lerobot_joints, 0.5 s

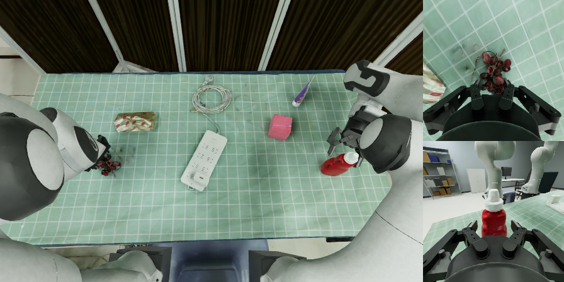R joints -25 55 -2 -76 0 59 134, 387 -446 99, -86 40 -30, 43 90 -1, 83. L joints 4 15 18 -151 -19 165 111, 376 433 22, 0 0 -100, -90 44 0, 52. Camera 124 24 852, 38 -1 -92, 4 -100 2
{"right_j1.pos": -24.7, "right_j2.pos": 55.1, "right_j3.pos": -1.7, "right_j4.pos": -76.4, "right_j5.pos": -0.3, "right_j6.pos": 59.3, "right_j7.pos": 133.8, "right_grip.pos": 98, "left_j1.pos": 3.9, "left_j2.pos": 15.0, "left_j3.pos": 18.1, "left_j4.pos": -151.3, "left_j5.pos": -18.6, "left_j6.pos": 164.9, "left_j7.pos": 110.7, "left_grip.pos": 61}

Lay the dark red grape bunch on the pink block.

{"right_j1.pos": -24.7, "right_j2.pos": 56.0, "right_j3.pos": -1.6, "right_j4.pos": -73.2, "right_j5.pos": -0.3, "right_j6.pos": 57.8, "right_j7.pos": 133.7, "right_grip.pos": 100, "left_j1.pos": 2.5, "left_j2.pos": 12.9, "left_j3.pos": 20.0, "left_j4.pos": -152.0, "left_j5.pos": -16.3, "left_j6.pos": 163.5, "left_j7.pos": 108.9, "left_grip.pos": 14}
